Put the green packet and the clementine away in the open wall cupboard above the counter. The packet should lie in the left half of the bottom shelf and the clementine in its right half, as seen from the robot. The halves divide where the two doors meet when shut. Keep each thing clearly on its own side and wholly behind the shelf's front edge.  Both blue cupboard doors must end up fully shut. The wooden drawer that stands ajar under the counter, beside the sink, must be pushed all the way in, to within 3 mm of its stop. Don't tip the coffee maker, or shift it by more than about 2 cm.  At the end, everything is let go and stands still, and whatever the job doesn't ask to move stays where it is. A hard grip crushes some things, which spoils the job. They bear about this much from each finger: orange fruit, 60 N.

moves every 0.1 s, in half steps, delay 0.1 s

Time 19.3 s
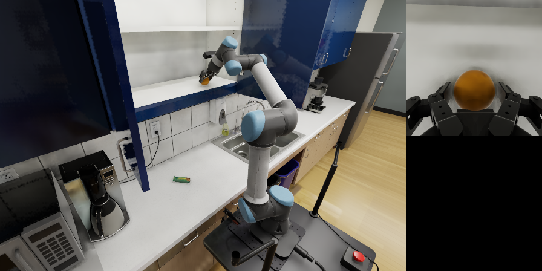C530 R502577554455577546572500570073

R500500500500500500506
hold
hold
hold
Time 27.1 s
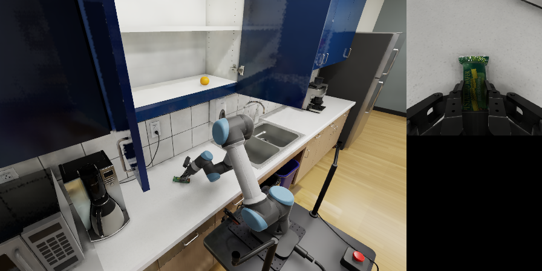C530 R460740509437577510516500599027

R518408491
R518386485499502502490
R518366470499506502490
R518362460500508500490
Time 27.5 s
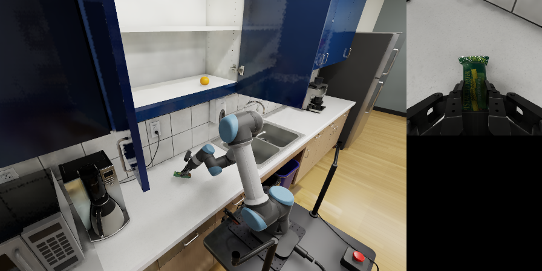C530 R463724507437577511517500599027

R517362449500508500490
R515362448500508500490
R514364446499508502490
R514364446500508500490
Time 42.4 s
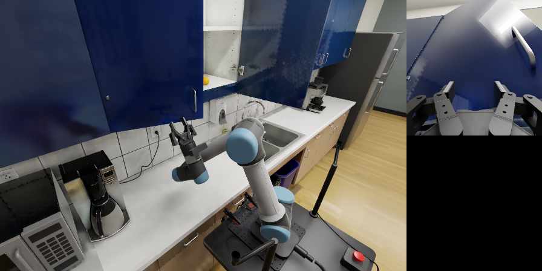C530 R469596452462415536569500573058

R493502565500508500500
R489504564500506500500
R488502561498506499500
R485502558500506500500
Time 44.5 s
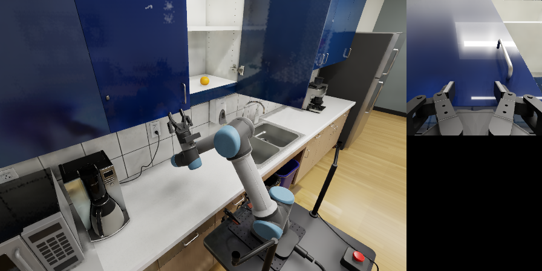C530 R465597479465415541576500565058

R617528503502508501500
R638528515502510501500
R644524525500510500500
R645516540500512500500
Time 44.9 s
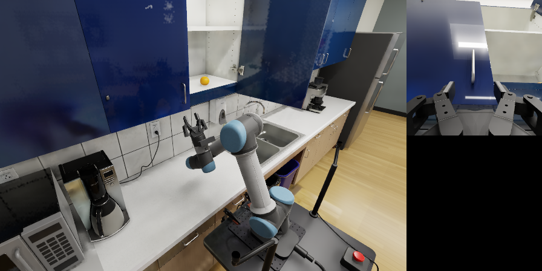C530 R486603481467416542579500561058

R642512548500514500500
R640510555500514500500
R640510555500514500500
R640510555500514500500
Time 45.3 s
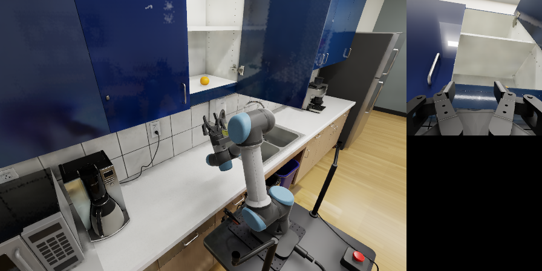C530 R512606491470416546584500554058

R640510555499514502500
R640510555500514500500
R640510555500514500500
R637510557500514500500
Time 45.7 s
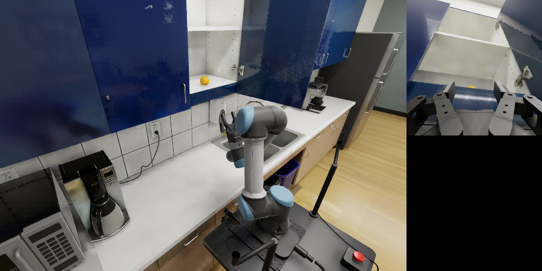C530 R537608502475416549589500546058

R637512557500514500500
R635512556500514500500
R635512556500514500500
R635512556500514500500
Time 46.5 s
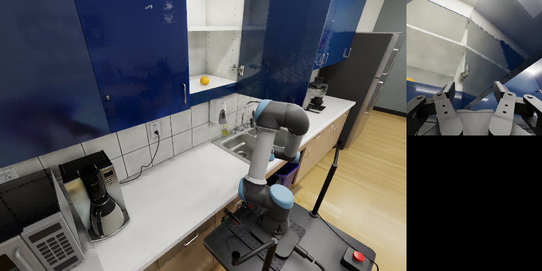C530 R587613525483417553596500529058

R613498597502504501500
R602490604504500501500
R602486606504500501500
R568448574
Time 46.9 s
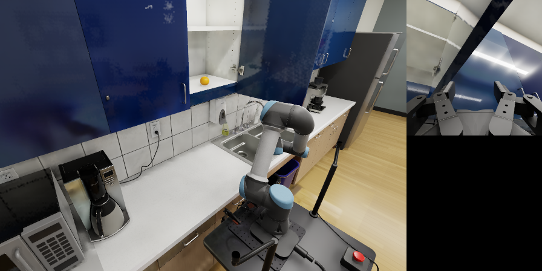C530 R608612542485416552596500527058

R538412542
R506406506
R499428497
R494462492
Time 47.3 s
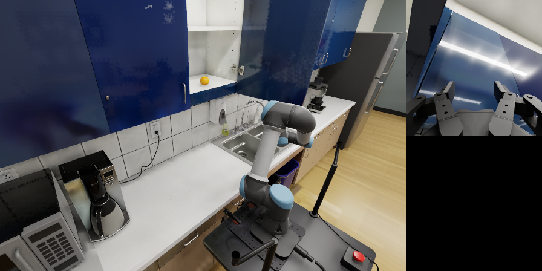C530 R615599550485416552596500527058

R497482497
R497494497
R499496497
R499496497
R498496499
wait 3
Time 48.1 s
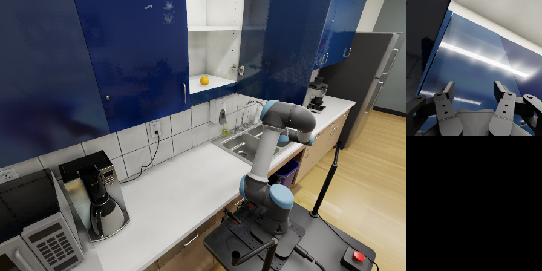C530 R615596550485416552596500527058

hold
R487500487
R479500476
R469500466
R471498467
R468500464
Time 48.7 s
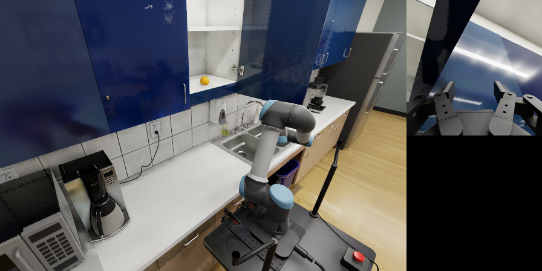C530 R611596546485416552596500527058

R469500460
R468500458502498501500
R468500456
R467500455
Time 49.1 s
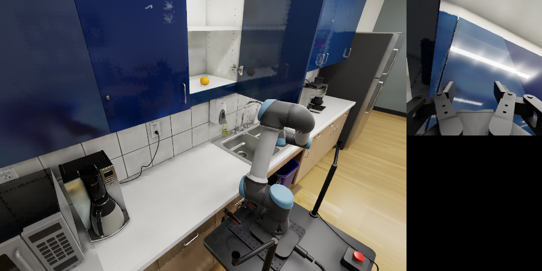C530 R606596539485415551596500528058

R463502454500498500500
R458500454500496500500
R456502456
R451500456500494500500
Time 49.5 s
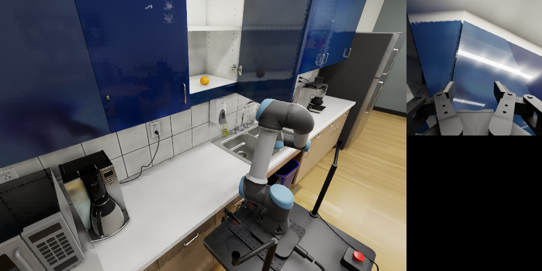C530 R599596531484415551596500529058

R449502456500494500500
R444500458500492500500
R442502459500492500500
R439502463500492500500
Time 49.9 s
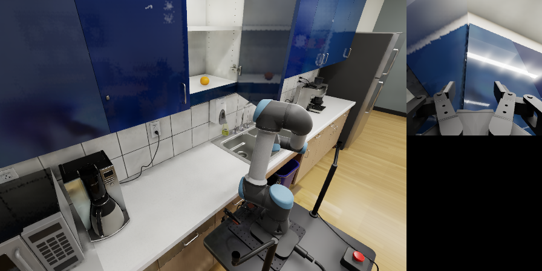C530 R590596523482415550594500533058

R437502462500492500500
R434502465500492500500
R434502465500490500500
R430502468500490500500
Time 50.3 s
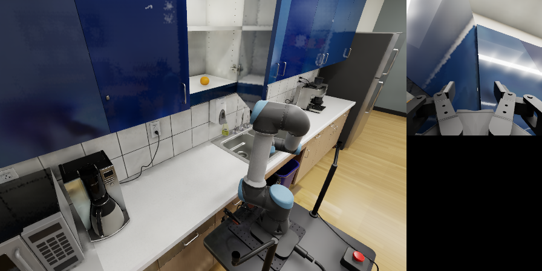C530 R578596517480415549593500538058

R430500470500490500500
R424500475500490500500
R425502479500490500500
R421502484500490500500
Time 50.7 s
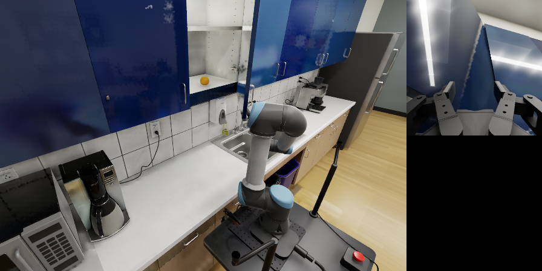C530 R565596511477415547590500544058

R421504490500490500500
R418502494500490500500
R418504494498490499500
R420502494498490499500
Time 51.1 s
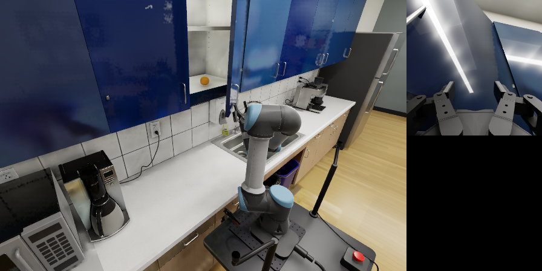C530 R551596509474415545587500550058

R421504497498490499500
R423502502500490500500
R426504507500490500500
R430504513500490500500
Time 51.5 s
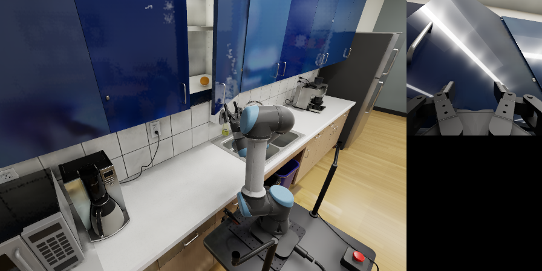C530 R536596508471415544584499555058

R432504515498490499500
R434504520498492499500
R436504521498492499500
R441504525500492500500
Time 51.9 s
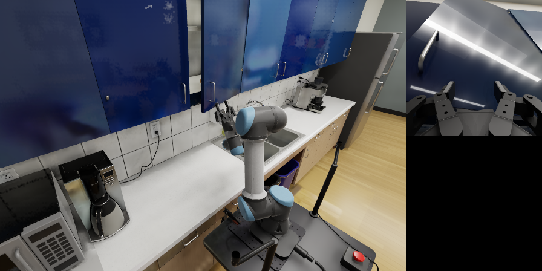C530 R524596511468415542580500560058

R446504524500492500500
R451504528
R453504528498496499500
R455504527498496499500
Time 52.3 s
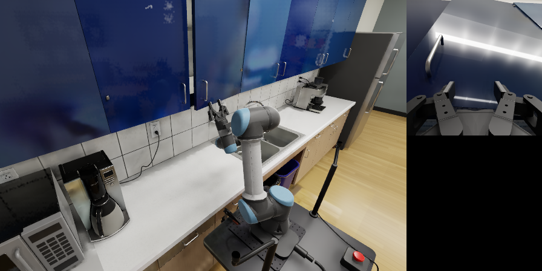C530 R515596515467415540578499563058

R458504526498494499500
R473504516
R489504509
R499506504
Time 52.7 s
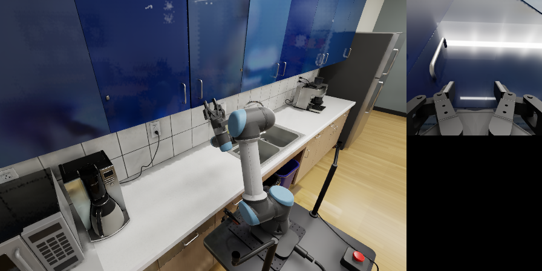C530 R508595518465415540576500565058

R499504504
R499504502
hold
hold
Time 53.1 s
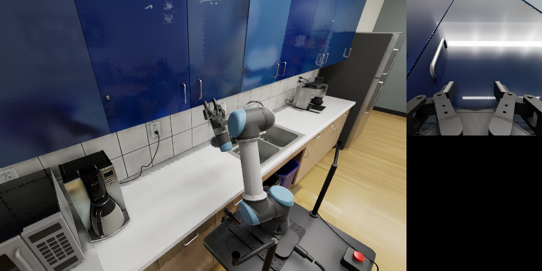C530 R508596519465415540576500565058

R515512482500500500527
R532522462500500500527
R555534436500500500527
R566538423500500500515
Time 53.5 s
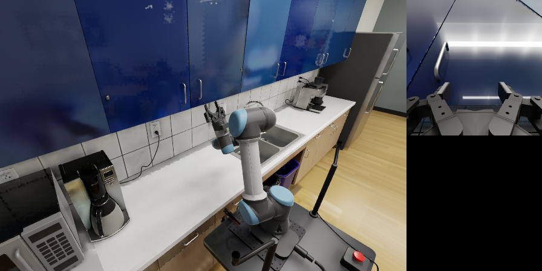C530 R512599514465415540576500565076

R559534431
R546524446
R523510474
R511502487
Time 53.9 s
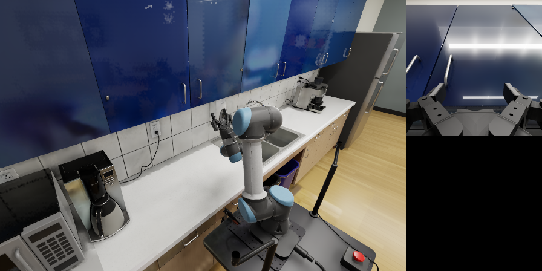C530 R521605503465416541576500565085

hold
hold
hold
hold
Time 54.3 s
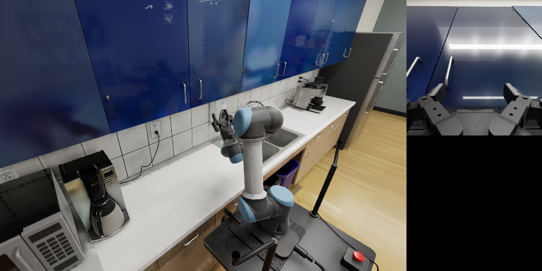C530 R522605503465415540576500565085

hold
hold
hold
hold
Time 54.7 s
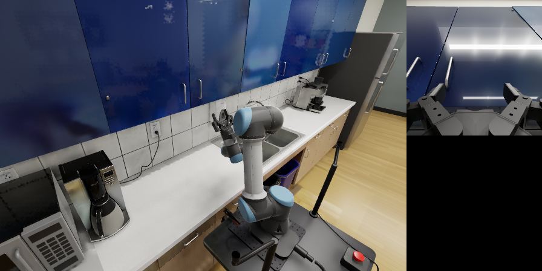C530 R522605502465415540576500565085

hold
hold
hold
hold
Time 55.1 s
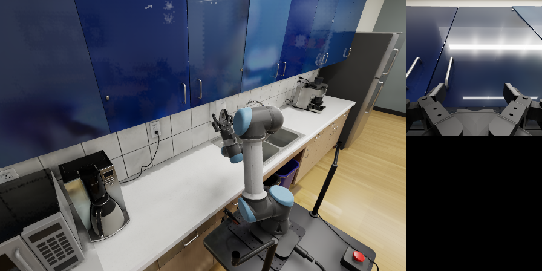C530 R522605502465415540576500565085

done
